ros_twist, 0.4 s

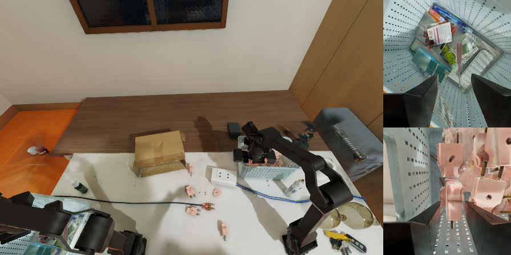R 330 -204 84, 11 -2 -99, -9 -100 1, 28. L 43 592 211, 2 20 -98, 45 -88 -17, 40. Camera -74 67 817, 66 1 -75, -2 -100 -3

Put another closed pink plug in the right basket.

right_twist: {linear: {x: -0.001, y: 0.004, z: 0.070}, angular: {x: 0.02, y: 0.00, z: -0.02}}
right_gripper: {position: 0.024}
left_twist: {linear: {x: 0.000, y: 0.000, z: 0.000}, angular: {x: 0.00, y: 0.00, z: 0.00}}
left_gripper: {position: 0.040}
